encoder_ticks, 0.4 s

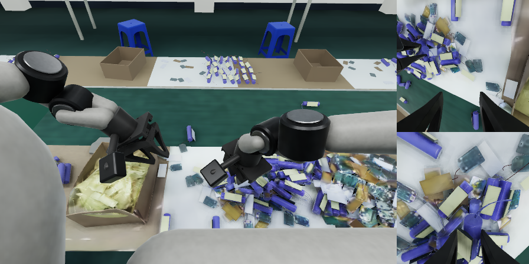R joints -60 54 -84 -142 -23 48 -67, 328 -43 89, 3 7 -100, 85 52 6, 25. L joints -64 82 -70 -120 -41 -58 -19, 331 146 173, -5 -57 -82, -1 82 -57, 40. Torso joints 598. Base. Camera 64 59 526, 70 -1 -72, -1 -100 0
1364,2660,1092,437,1783,2598,1282,25,1314,2982,1256,687,1580,1390,1826,40,598,0,0,2048

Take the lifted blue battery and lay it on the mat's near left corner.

1330,2829,1061,434,1743,2167,1511,19,1325,2942,1256,687,1608,1430,1823,41,598,0,0,2048
